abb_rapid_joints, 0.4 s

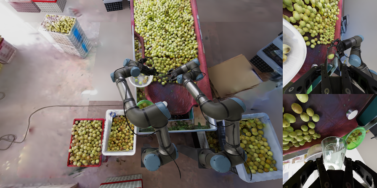R joints -71 -147 -61 -64 148 107, 724 95 234, -31 78 -54, -94 -17 29, 62. L joints -67 -134 -63 -108 42 40, 731 205 320, -2 -84 -55, 0 -55 84, 40. Camera 205 330 1432, 28 1 -96, 2 -100 0
T_ROB_R: MoveAbsJ [-71.3,-146.5,-60.9,-64.4,148.1,107.2], vmax, fine, tool0;
T_ROB_R: g_MoveTo 61.7;
T_ROB_L: MoveAbsJ [-66.6,-133.6,-62.8,-107.6,42.2,40.4], vmax, fine, tool0;
T_ROB_L: g_MoveTo 40.2;

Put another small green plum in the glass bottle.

T_ROB_R: g_MoveTo 21.0;
T_ROB_L: MoveAbsJ [-64.3,-134.4,-57.5,-114.2,43.5,43.1], vmax, fine, tool0;
T_ROB_L: g_MoveTo 39.9;
